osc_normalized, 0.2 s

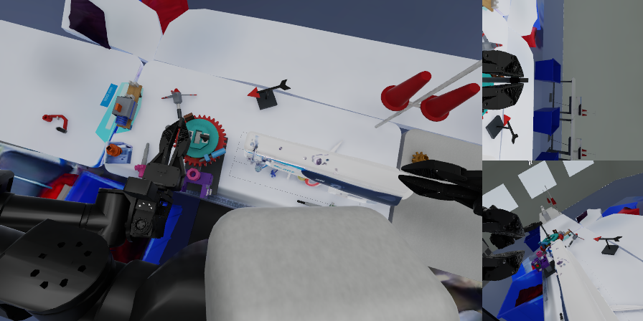R 304 -262 376, 12 89 -45, -52 -33 -79, 22. L 313 257 300, 99 5 -12, 5 -100 -1, 8. Camera 149 58 863, 20 5 -98, 24 -97 0

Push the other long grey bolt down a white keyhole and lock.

[0.000, 0.000, 0.000, 0.000, 0.000, 0.000, 0.51, 0.000, 0.001, -0.021, 0.000, 0.000, 0.000, 1.00]
